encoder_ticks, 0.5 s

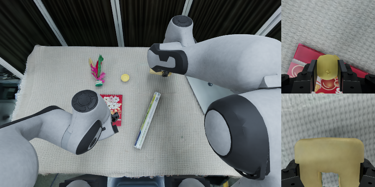R joints 3 24 6 -117 -1 142 64, 590 -159 91, 0 3 -100, -98 19 1, 59. L joints -26 -14 4 -169 3 155 89, 304 125 100, 0 0 -100, -37 93 0, 24. Camera 156 -15 849, 37 -2 -93, -2 -100 1
2081,2326,2112,714,2036,3661,2782,59,1756,1892,2096,126,2078,3815,3060,24

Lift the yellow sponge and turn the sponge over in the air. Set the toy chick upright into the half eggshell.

1993,2261,2191,638,2209,3685,2619,19,1765,1996,2095,254,2055,3789,3005,0
